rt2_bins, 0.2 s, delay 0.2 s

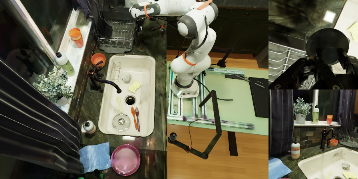R 388 -334 187, 11 9 -99, -38 93 4, 35. Camera 261 698 1221, 7 -45 -89, -99 -14 -1

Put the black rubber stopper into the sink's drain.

0 126 151 123 129 128 136 255
